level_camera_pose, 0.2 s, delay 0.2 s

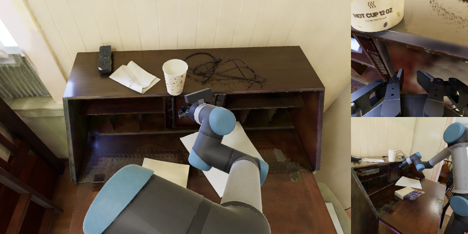R 51 711 571, -30 65 70, 92 1 39, 26. Camera 877, 0 80 59, 100 0 0
R513678393470565570592501539026

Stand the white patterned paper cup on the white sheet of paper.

R506664381470564571592500539026
